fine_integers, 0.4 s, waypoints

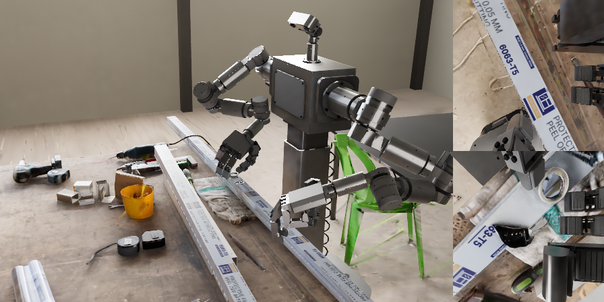R 267 -122 70, 10 -16 -98, -98 -21 -7, 33, tips -59 -69 135, -68 -113 134, -41 -124 129, -6 -90 63. L 256 438 100, -29 -6 -96, 95 6 -29, 71, tips -58 73 136, -71 149 129, -51 179 130, -11 105 32. Camera 943 1678 861, -32 -88 -34, -94 34 0
26744,-12155,6954,23771,-19391,2800,3319,-5878,-6901,13459,-6813,-11324,13447,-4108,-12397,12892,-578,-8972,6263,25562,43788,9969,-20083,-21549,3614,7075,-5822,7260,13576,-7090,14941,12863,-5082,17925,13004,-1111,10490,3234

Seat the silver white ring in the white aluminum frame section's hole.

26714,-12202,6587,23800,-19384,2789,3285,-5823,-6845,13474,-6796,-11289,13422,-4127,-12442,12922,-575,-8979,6288,25559,43784,9959,-20082,-21544,3614,7294,-5817,7303,13549,-7056,14870,12848,-5066,17893,13005,-1086,10488,3319
